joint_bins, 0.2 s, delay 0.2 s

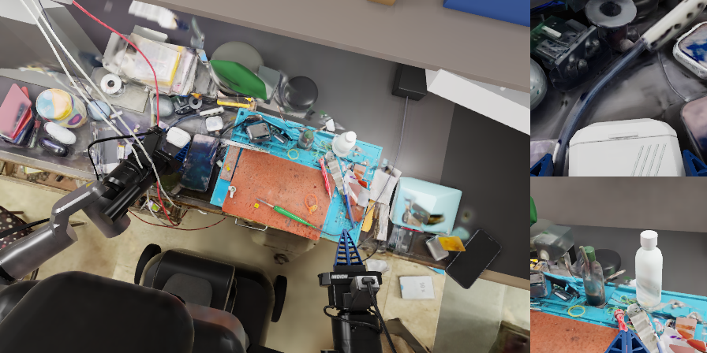R joints 58 -21 -22 -134 56 -32 -1, 241 -314 176, 93 26 -27, 26 -97 -3, 0. L joints 2 35 -37 -111 -16 35 44, 384 145 -16, 79 -22 -57, -28 -96 -1, 71. Camera 233 -138 942, 12 2 -99, 24 -97 1

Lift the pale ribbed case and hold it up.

128 128 128 128 128 128 128 0 128 128 128 129 128 128 128 176
